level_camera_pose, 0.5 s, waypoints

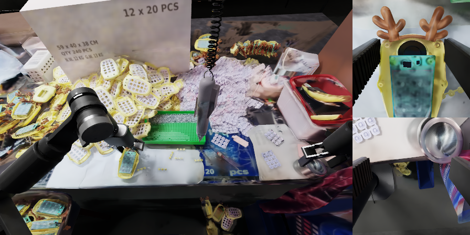R 400 501 167, 1 100 -5, 100 -1 -7, 75. L -195 579 254, 1 100 10, 100 -1 -9, 62. Camera 597, -3 82 57, 100 4 0
R600625292501600495600499493075 L451645313501600510600499491062

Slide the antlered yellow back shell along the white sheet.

L451646313501600509600500490055
